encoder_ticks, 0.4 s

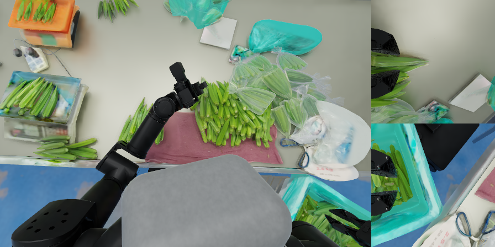R joints 70 -25 -59 -95 -4 -11 71, -1 -588 73, 29 24 -93, 64 -76 0, 23. L joints -28 3 -31 -81 84 28 55, 567 -52 72, 58 -30 -76, 24 -82 51, 27. Camera 153 11 862, 27 1 -96, 3 -100 0
2846,1763,1378,965,2003,1921,2860,23,1727,2085,1697,1123,3005,2372,2673,27

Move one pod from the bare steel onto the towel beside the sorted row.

2846,1763,1378,965,2003,1921,2860,24,1715,2100,1647,1147,3034,2312,2655,26
